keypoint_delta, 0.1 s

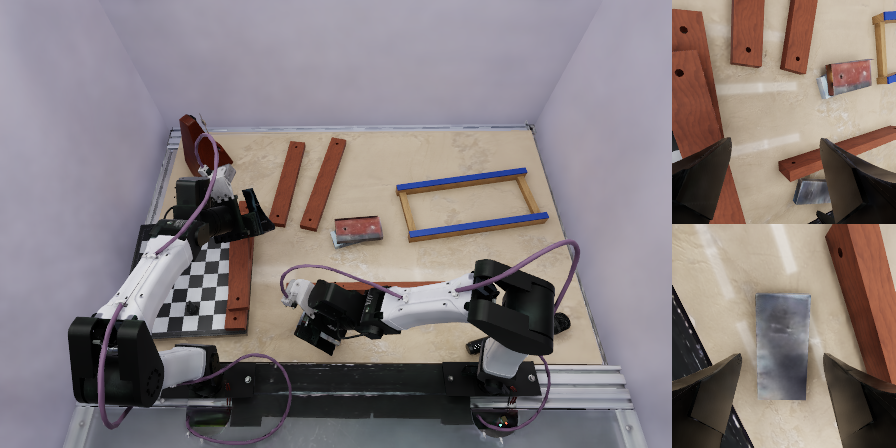R -58 928 278, -57 79 23, 36 -1 93, 79. L -215 813 472, 39 69 61, 89 -44 -8, 83. Camera 963, -3 86 51, 100 3 0

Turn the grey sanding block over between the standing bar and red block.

R500512499508508493514509500 L500500500496502500504498500
